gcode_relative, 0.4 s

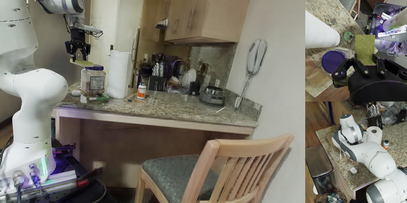R 316 298 204, 1 -21 -98, -99 -12 1, 59. Camera -180 -668 333, 74 61 -28, 66 -74 15

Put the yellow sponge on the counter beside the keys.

G91 G1 X-14.3 Y-23.9 Z-39.3 A0.1 B0.1 C15.9 S18.2
